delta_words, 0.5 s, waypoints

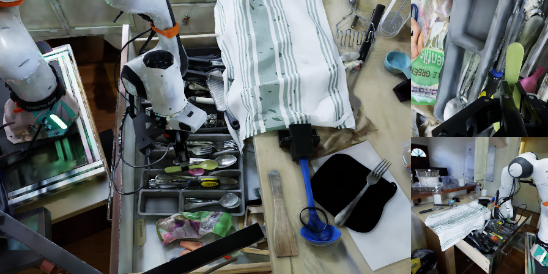R -62 910 376, 13 92 -38, -27 40 88, 11. Camera 808, 0 89 46, 100 0 0

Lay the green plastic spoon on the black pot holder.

R right 31 up 148 near 13 tipaway 3 ccw 5 tipright 1 close 11
